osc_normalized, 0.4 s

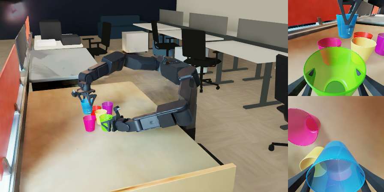R 721 7 145, 0 -2 -100, 53 -85 1, 73. L 642 182 81, 61 -79 -11, -79 -61 -1, 69. Base. Camera 955 1647 783, -33 -88 -34, -94 35 0

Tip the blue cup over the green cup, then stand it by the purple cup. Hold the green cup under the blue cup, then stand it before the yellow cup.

[-0.002, -0.004, 0.063, 0.002, 0.007, 0.001, -0.26, -0.054, 0.003, 0.027, 0.000, 0.000, 0.000, -0.23, 0.000, 0.000, 0.000]
